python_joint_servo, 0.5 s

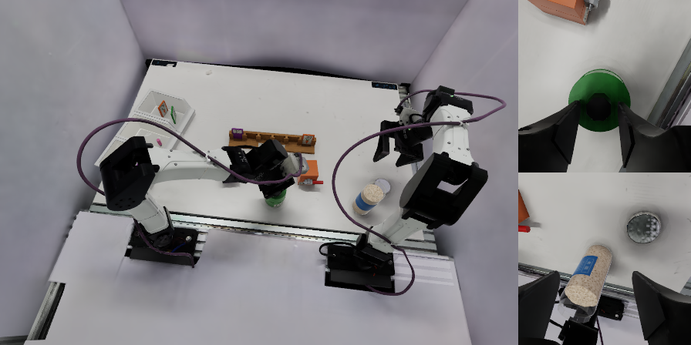R joints -18 95 84 -74 -17 -20, 283 -358 159, 16 24 -96, 6 -97 -24, 76. L joints -60 90 56 -19 3 6, 181 -28 92, 24 -56 -79, -92 -39 -1, 41. Camera -198 5 891, 47 3 -88, 11 -99 2
right.servo_j([-0.316, 1.656, 1.465, -1.285, -0.297, -0.340])
right.gripper.move(0.076)
left.servo_j([-1.053, 1.562, 0.984, -0.328, 0.059, 0.097])
left.gripper.move(0.041)

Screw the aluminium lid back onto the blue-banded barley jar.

right.servo_j([-0.258, 1.756, 1.206, -0.983, -0.004, -0.701])
left.servo_j([-1.084, 1.509, 1.068, -0.384, 0.025, 0.047])
left.gripper.move(0.042)
